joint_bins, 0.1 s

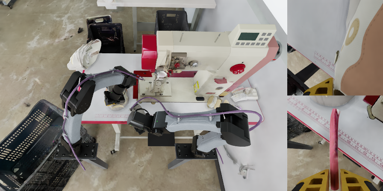R joints 76 83 48 -29 20 35, 130 -10 94, 43 32 -84, 60 -80 0, 10. L joints -39 119 85 -81 -15 -65, 249 158 64, -14 45 -88, 34 -82 -47, 11. Camera -157 -19 862, 50 -2 -86, 0 -100 2

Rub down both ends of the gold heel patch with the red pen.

130 134 132 129 129 129 0 128 128 128 128 128 128 0
